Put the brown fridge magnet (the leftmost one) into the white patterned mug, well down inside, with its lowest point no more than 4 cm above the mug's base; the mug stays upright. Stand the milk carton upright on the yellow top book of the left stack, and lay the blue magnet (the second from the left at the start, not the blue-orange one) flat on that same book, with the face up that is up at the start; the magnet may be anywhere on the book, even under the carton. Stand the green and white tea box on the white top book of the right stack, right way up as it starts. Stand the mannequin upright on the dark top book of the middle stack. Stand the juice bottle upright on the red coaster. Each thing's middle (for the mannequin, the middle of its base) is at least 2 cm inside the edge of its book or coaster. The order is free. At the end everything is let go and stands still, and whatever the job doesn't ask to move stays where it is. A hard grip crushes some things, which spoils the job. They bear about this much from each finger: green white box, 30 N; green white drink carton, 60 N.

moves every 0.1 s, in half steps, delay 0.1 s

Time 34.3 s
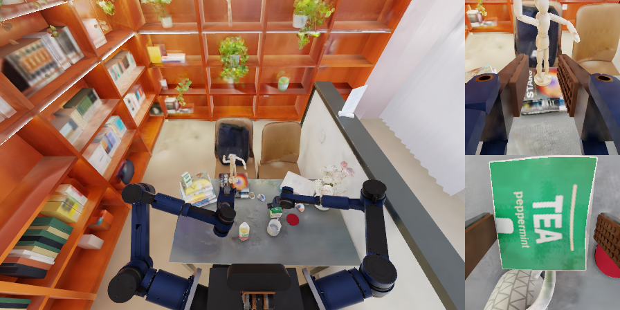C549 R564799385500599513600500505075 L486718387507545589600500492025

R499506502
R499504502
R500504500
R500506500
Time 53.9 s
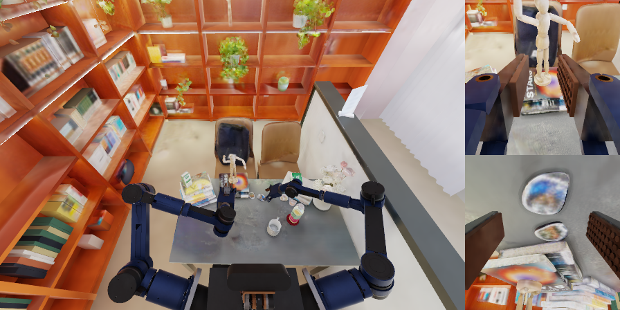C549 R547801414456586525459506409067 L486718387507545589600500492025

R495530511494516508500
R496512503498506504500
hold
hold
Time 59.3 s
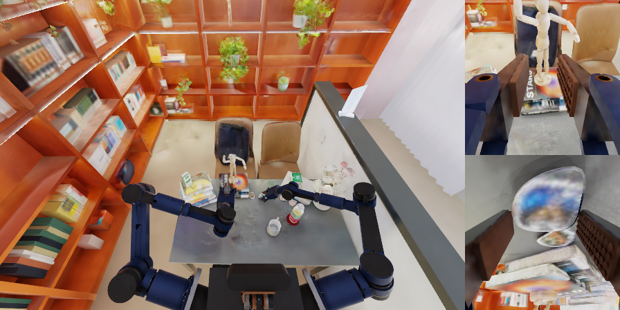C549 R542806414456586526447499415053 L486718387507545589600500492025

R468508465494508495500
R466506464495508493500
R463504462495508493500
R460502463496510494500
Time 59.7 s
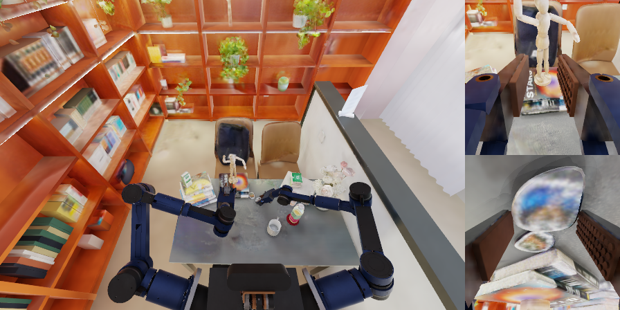C549 R536808406461589525441497419053 L486718387507545589600500492025

R457496464500512496500
R458492467502514496500
R457490470504514497500
R455486474504514500500
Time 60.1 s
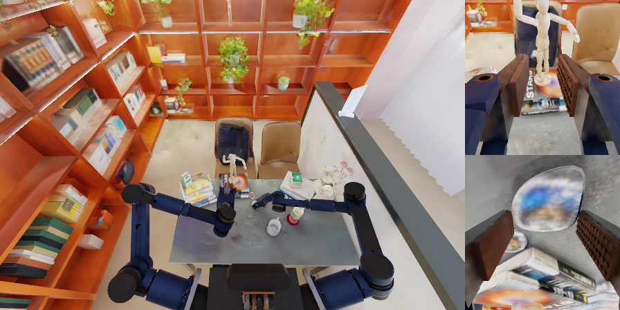C549 R528807400467590528432499426053 L486718387507545589600500492025

R455480474505516503500
R455478478507514503500
R457478479507512503500
R460476481506512505500
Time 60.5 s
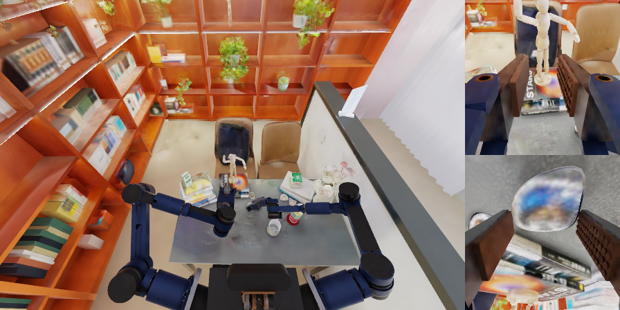C549 R519803395470588536424500435053 L486718387507545589600500492025

R465476485506510505500
R472480489506508505500
R478484491505506504500
R487492494
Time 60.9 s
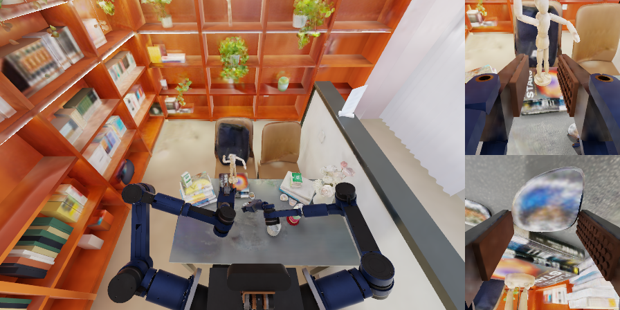C549 R512798392469585542419500441053 L486718387507545589600500492025

R495498497
hold
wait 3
R500512500
R500524500
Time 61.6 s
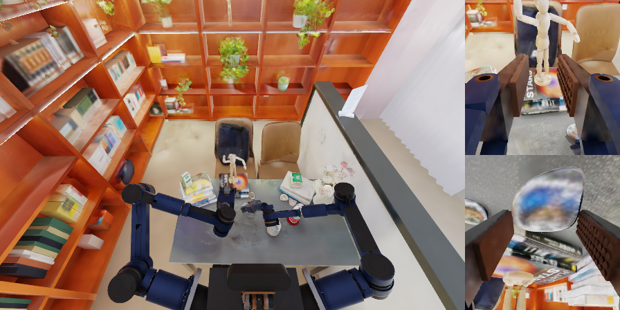C549 R511798392469585543419500442053 L486718387507545589600500492025

R501520498
R499520497
R500524500
R500520500
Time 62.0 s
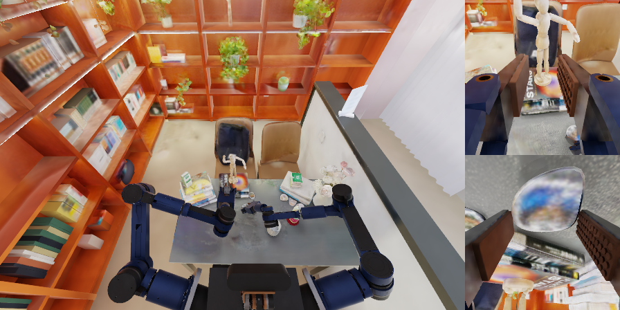C549 R511802392470585543419501442053 L486718387507545589600500492025

R500520500
R500526500
R501522498
R499520497
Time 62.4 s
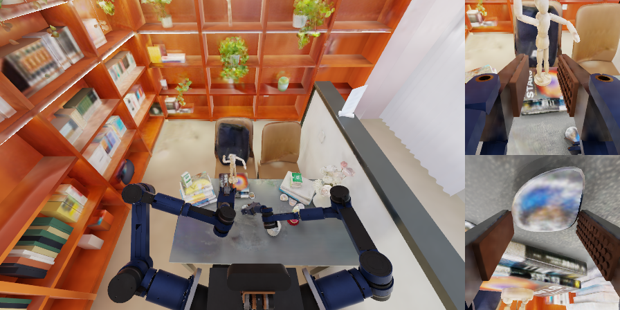C549 R511807392470585543419501442053 L486718387507545589600500492025

R500522500
R501516498
R501510498
R500506500499500502514
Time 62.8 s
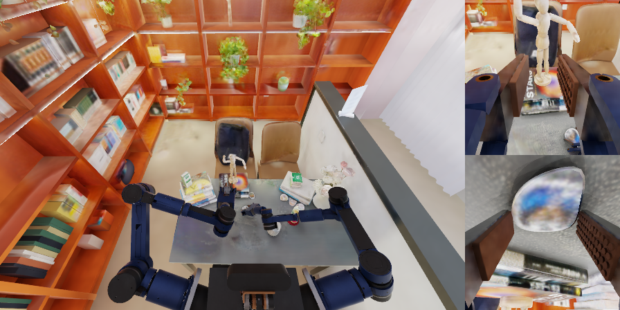C549 R512810392470585543419501442053 L486718387507545589600500492025

R500502500499500502512
R500500500500500500509
hold
hold
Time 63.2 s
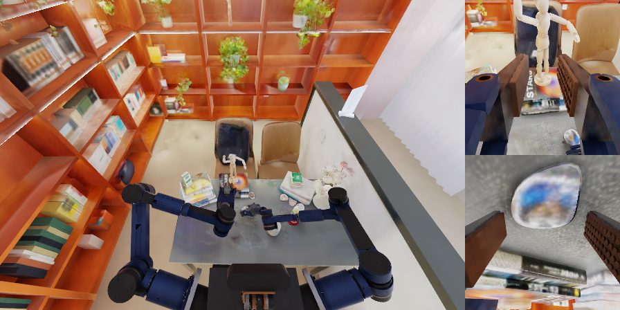C549 R511811391469585543419500442064 L486718387507545589600500492025

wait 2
R500480500
R500460500
R501442503
R501430503
R500418504502500501506
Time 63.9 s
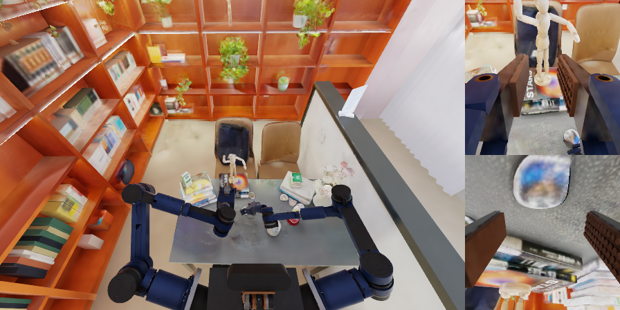C549 R510802391468585542419499441064 L486718387507545589600500492025

R500410504502500501506
R501424503501500498507
R500442504501500498505
R497470501
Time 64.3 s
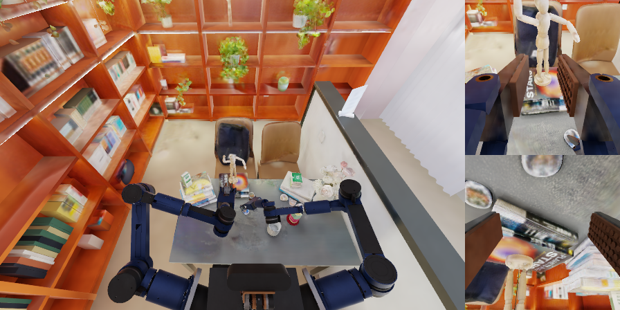C549 R511786391469585543419499442069 L486718387507545589600500492025

R499490502
hold
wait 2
R502502501499502502500
R510512503494510504500
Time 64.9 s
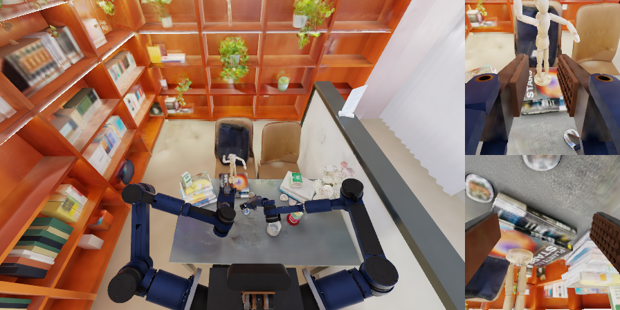C549 R511783391469585543419500442071 L486718387507545589600500492025

R520524505485518504500
R525534508478526505500
R530542508473534509500
R533548505470540512500
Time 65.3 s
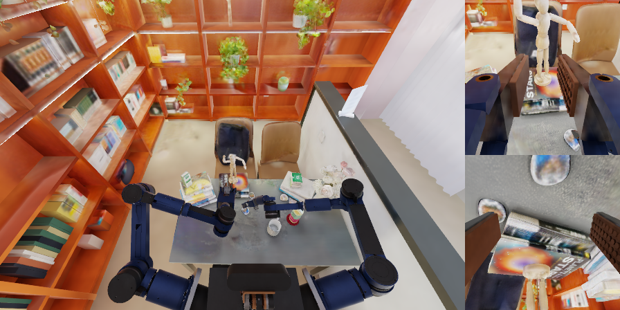C549 R516789393473589536411490456071 L486718387507545589600500492025

R536550504465546512500
R533548505462552515500
R530544506460558518500
R528540507457562519500
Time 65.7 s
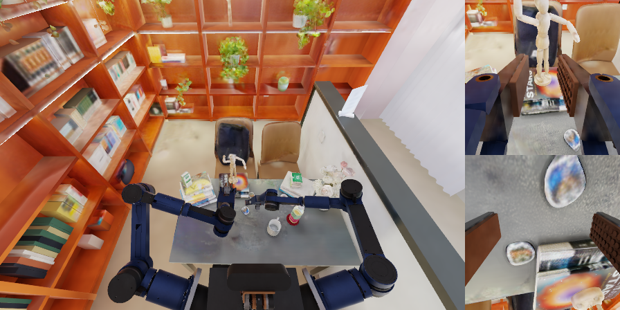C549 R523800393473594521404473496071 L486718387507545589600500492025

R522534510456566521500
R513526515458568522500
R508518520459568525500
R504510529459568525500
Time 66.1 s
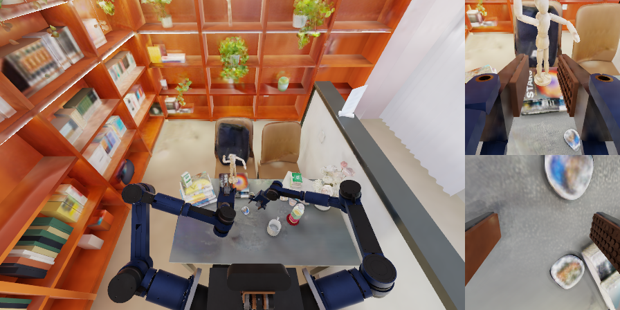C549 R526806395464593506421466552071 L486718387507545589600500492025

R502502537461568526500
R501494545464566525500
R501490549465562526500
R503486555470558525500
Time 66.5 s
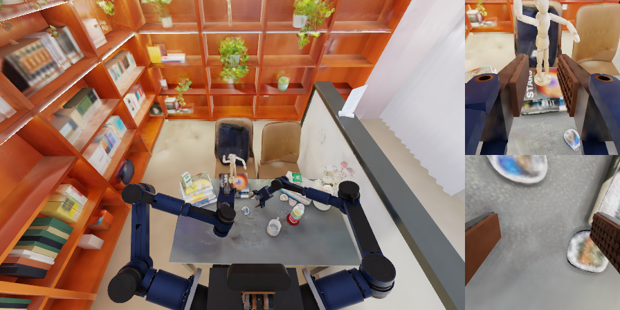C549 R526806403448585502464476590071 L486718387507545589600500492025

R504484555473554523500
R506482556477548520500
R507484550480540519500
R509486542485532517500
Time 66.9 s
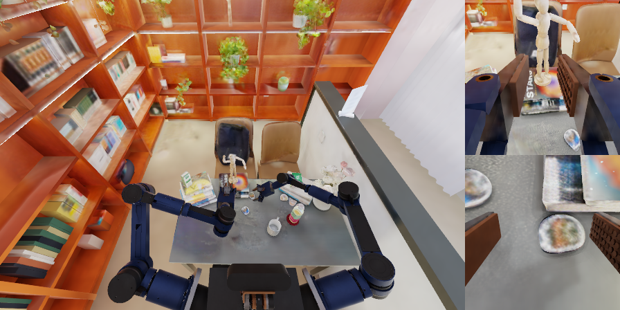C549 R526802414436576508504492600071 L486718387507545589600500492025

R509490533490522511500
R507494519493512505500
R503498508496506503500
hold
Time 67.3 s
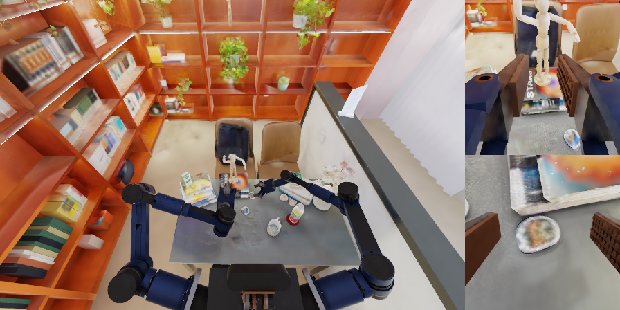C549 R528800421432572514518499598071 L486718387507545589600500492025

hold
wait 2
R496510500
R490518497
R488520497
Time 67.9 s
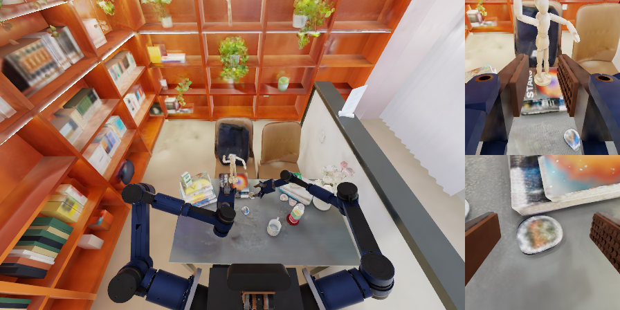C549 R527801420432572513519500598071 L486718387507545589600500492025

R490518497
R494510499
R496508500
R494512499
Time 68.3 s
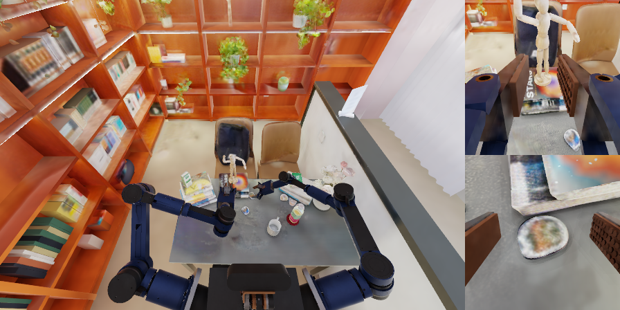C549 R526804420432572513519500598071 L486718387507545589600500492025

R493514497
R495512497
R494510499
R494508499
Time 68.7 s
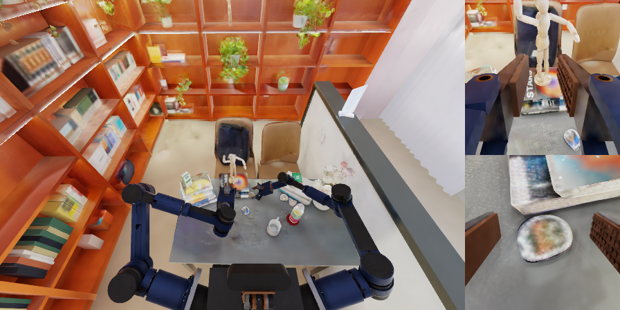C549 R524806420432572513519500598071 L486718387507545589600500492025

R496508498
R496508500
R496506500
R498504499
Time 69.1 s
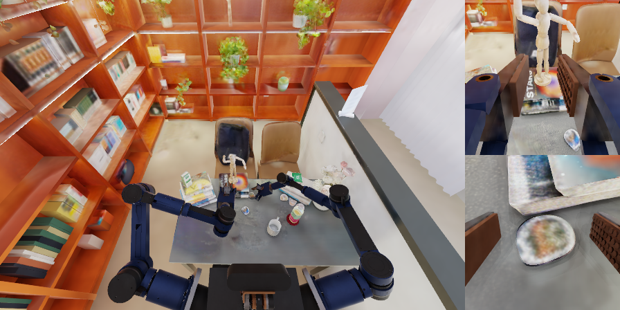C549 R523808420432572513519500598071 L486718387507545589600500492025

R500506500
R500506500
R498506499
R498504499
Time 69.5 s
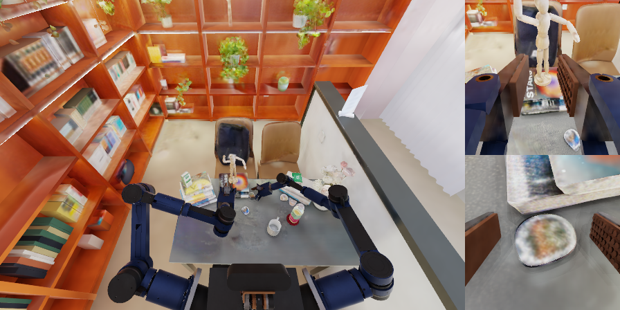C549 R523809420432572513519500598071 L486718387507545589600500492025

R500504500
R500506500
R498506499
R498504499
